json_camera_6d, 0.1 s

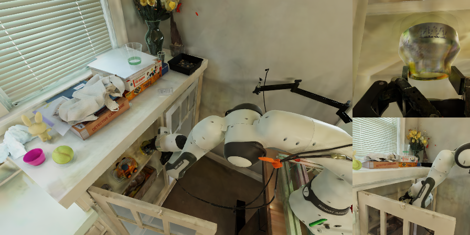R -183 166 1063, -61 15 77, -59 56 -58, 61. Camera 932, 0 -72 -69
{"arm": {"position": [-0.183, 0.166, 1.063], "rotation": [0.523, 0.814, 0.254, -0.592, 0.561, -0.579], "gripper": 0.061}}

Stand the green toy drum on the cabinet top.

{"arm": {"position": [-0.186, 0.166, 1.064], "rotation": [0.519, 0.815, 0.259, -0.590, 0.560, -0.582], "gripper": 0.021}}
